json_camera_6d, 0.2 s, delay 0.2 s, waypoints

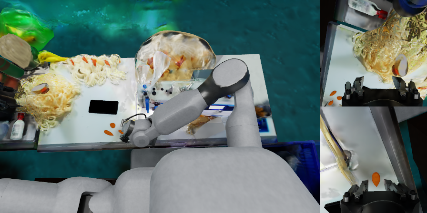R -186 127 931, -41 11 90, -34 90 -26, 34. L -590 -31 775, 32 15 94, -37 -89 26, 64. Camera 945, 0 -28 -96
{"right": {"position": [-0.186, 0.127, 0.931], "rotation": [0.844, 0.418, 0.337, -0.342, 0.902, -0.263], "gripper": 0.034}, "left": {"position": [-0.590, -0.031, 0.775], "rotation": [-0.871, 0.435, 0.227, -0.375, -0.889, 0.264], "gripper": 0.064}}

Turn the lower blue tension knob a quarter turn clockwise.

{"right": {"position": [-0.156, 0.116, 0.892], "rotation": [0.804, 0.505, 0.315, -0.432, 0.859, -0.274], "gripper": 0.034}, "left": {"position": [-0.591, -0.031, 0.775], "rotation": [-0.871, 0.436, 0.225, -0.376, -0.888, 0.264], "gripper": 0.064}}
